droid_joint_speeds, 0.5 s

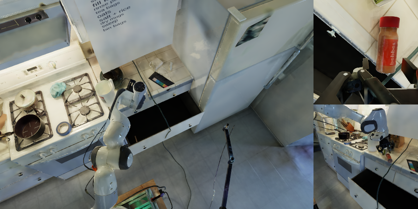R joints -25 46 -16 -69 24 134 89, 695 -477 85, 34 -12 -93, 64 -69 33, 56. Camera -61 -250 1436, 42 -20 -89, -43 -90 0

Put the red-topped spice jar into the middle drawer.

[-0.02, 0.13, 0.00, 0.21, 0.00, -0.07, 0.05, 0.36]
